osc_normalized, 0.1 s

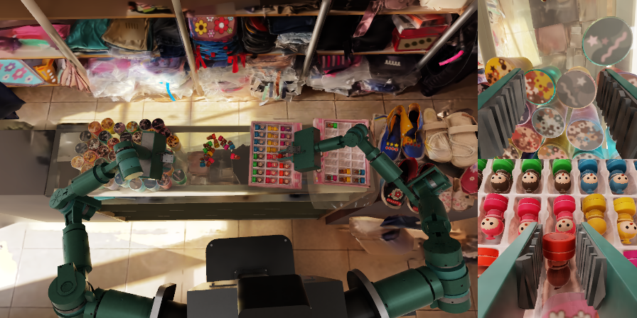R 466 -140 45, 8 69 -72, 99 -12 1, 23. L 447 290 137, 16 -20 -97, -97 15 -19, 49. Camera 78 45 1272, 30 -1 -95, -6 -100 -1

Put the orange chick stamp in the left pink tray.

[-0.003, -0.004, -0.004, 0.000, 0.000, 0.000, 0.56, 0.000, 0.000, 0.000, 0.000, 0.000, 0.000, -0.24]
